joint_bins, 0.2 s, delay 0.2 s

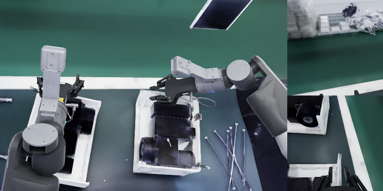R joints 37 39 -46 -84 15 25 60, 452 -53 111, 9 70 -70, 99 -14 -1, 25. L joints 9 15 2 -127 -24 60 10, 462 215 187, 81 -11 -57, -11 -99 2, 70. Camera 130 199 877, 37 -25 -90, -10 -97 23

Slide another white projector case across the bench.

131 128 129 123 129 135 129 107 138 110 129 118 118 131 172 185
